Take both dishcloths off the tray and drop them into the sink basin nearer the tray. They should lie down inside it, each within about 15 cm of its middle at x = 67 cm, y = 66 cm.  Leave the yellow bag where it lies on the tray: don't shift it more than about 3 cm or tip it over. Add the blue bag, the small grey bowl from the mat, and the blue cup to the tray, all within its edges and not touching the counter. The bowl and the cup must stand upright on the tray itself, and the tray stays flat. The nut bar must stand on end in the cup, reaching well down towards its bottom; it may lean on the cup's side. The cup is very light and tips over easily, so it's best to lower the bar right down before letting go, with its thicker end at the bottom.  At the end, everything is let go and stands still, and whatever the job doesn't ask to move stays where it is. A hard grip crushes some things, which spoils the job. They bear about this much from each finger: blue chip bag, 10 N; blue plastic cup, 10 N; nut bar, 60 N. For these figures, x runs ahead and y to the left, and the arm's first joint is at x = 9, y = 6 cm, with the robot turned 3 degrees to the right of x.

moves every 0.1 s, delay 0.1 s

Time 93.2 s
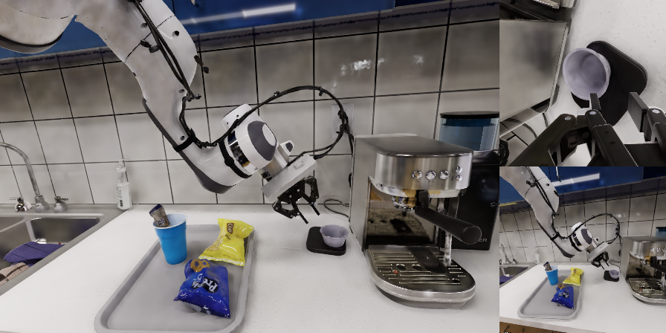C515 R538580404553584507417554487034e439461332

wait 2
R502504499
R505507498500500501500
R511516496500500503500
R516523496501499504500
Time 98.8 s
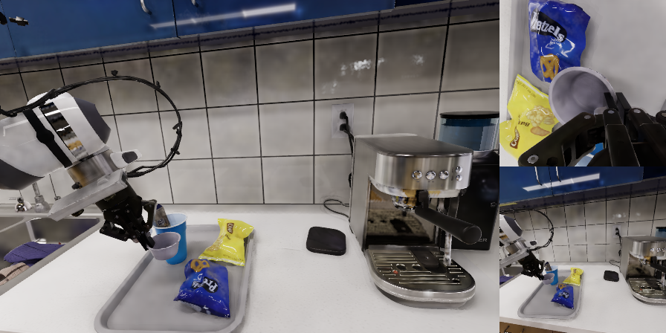C515 R437577372537593504408537485006e420431291

R485539484502503499494
R495546492502503499494
R501547496501502498494
R504545499
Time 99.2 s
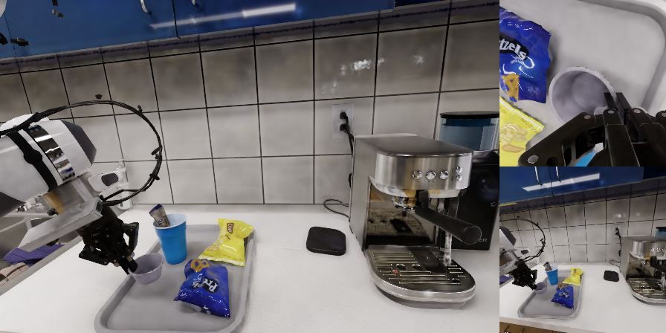C515 R429589365536593505408536487006e416433299

R506535503
R507526506
R507516507502502498494
R507508506502502499494
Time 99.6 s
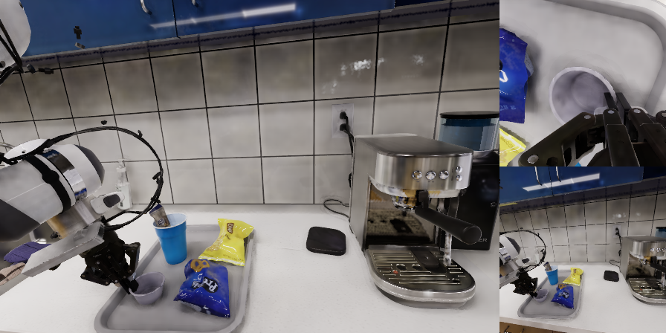C515 R429597365537593504408537486006e413437307

R506505504
R506505502
R506505502501501499520
R506505502501501499520
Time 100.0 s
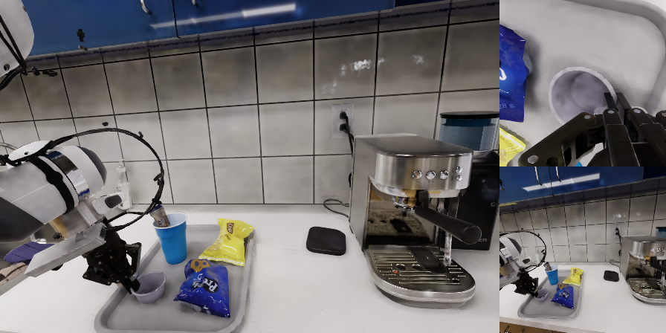C515 R430597366537593505408537487007e413438309

R505505501501501499518
R503503501501501499510
hold
R499498502
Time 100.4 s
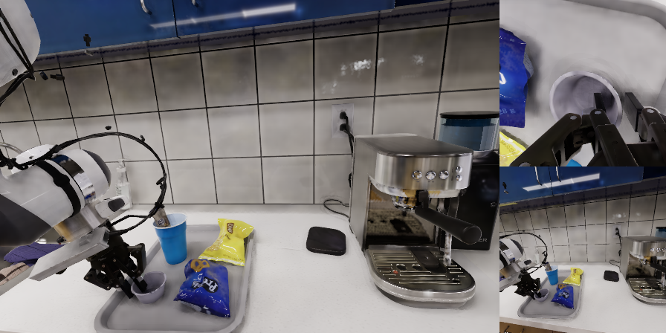C515 R431599366537593505408538488026e413439311

R499497501
R499497500
R500497499
R500497499
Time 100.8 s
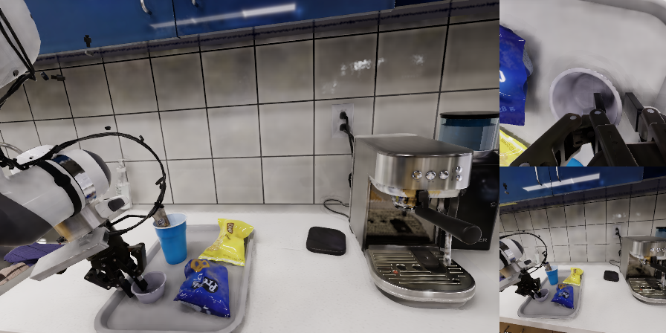C515 R431599367538593505408538489026e412439311

R500498499
R500498499
R500498499
R500498499
R500498499
R500498499
R500498498
R500498498
R500499497
R501499497
R501500497
R501500498
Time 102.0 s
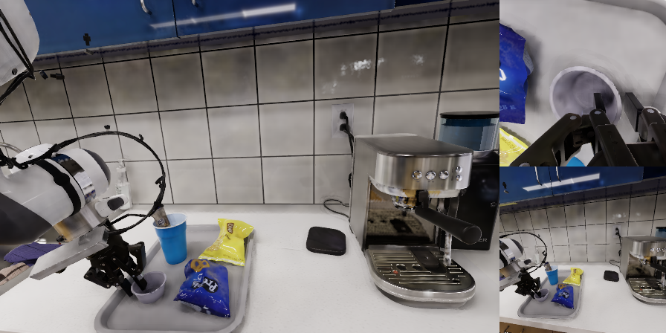C515 R431599367537593505408538489026e412439311

hold
hold
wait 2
R498493500
R495487500
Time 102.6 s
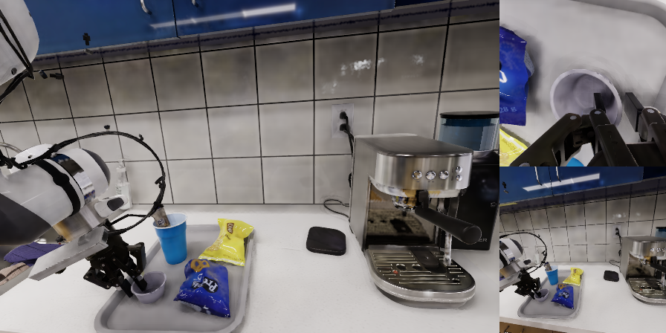C515 R431599366538593505408538489026e413439310

R490471499
R486458497
R487442497499499501540
R490430496500499501540
